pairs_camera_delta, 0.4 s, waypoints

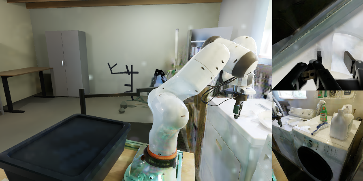R 667 171 1089, -1 97 24, 69 -17 71, 44. Camera 457, 0 -97 -26

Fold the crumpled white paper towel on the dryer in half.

position x=-2 y=+5 z=+2 rotation rx=+0.7 ry=+0.2 rz=-0.7 grip=+1
